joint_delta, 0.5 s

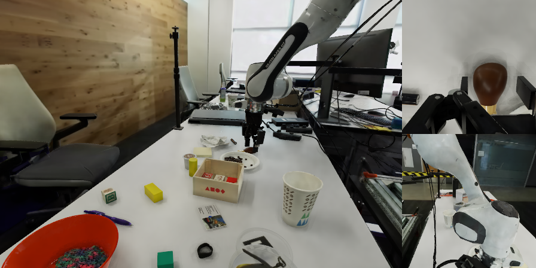R joints -28 27 -4 -122 4 149 -70, 481 -305 21, -1 1 -100, -58 81 1, 62. Camera 447 580 384, 27 -90 -33, -96 -28 1

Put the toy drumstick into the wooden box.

R499510501503501508499501
